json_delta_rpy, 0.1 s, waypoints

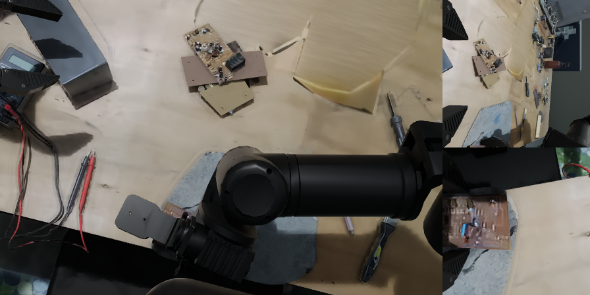R 160 0 12, -1 1 -100, 99 -16 -1, 80. L 373 269 172, 24 -87 -43, -97 -26 0, 90. Camera 153 66 854, 20 -8 -98, 24 -96 13

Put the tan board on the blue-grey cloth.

{"right": {"position": {"x": -0.3, "y": -0.3, "z": 23.1}, "rotation": {"roll": -0.2, "pitch": 0.4, "yaw": 0.0}, "grip": 0.75}, "left": {"position": {"x": 8.6, "y": -12.7, "z": -2.7}, "rotation": {"roll": -0.6, "pitch": 3.6, "yaw": 7.1}, "grip": 0.83}}
